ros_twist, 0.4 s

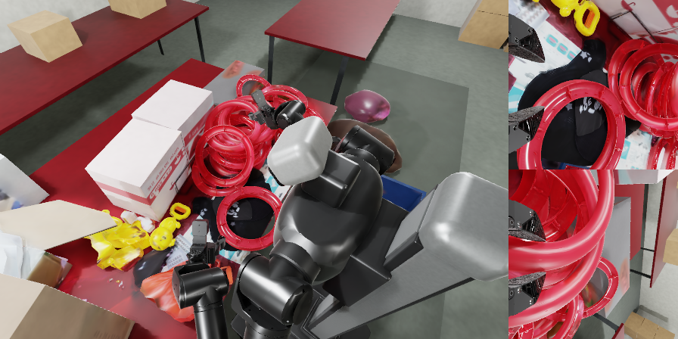R 604 -491 223, 73 -46 -50, -38 -89 27, 41. L 336 132 154, 41 -58 -70, -82 -58 0, 58. Camera -45 357 1104, 38 -49 -79, -79 -61 0

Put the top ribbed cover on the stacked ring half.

right_twist: {linear: {x: 0.020, y: -0.134, z: 0.070}, angular: {x: 0.00, y: 0.00, z: 0.00}}
right_gripper: {position: 0.023}
left_twist: {linear: {x: 0.000, y: 0.000, z: 0.000}, angular: {x: 0.00, y: 0.00, z: 0.00}}
left_gripper: {position: 0.059}
